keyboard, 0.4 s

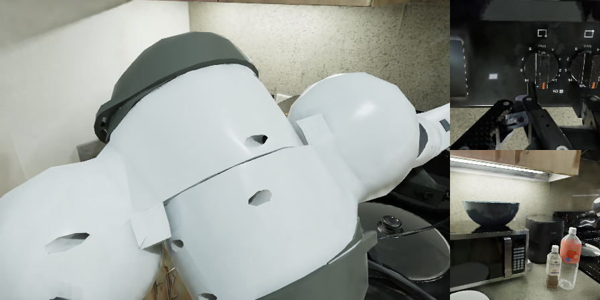R 447 308 631, 61 35 71, -76 0 65, 40. Camera 618, 0 46 89, 100 0 0

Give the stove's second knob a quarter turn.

> x1
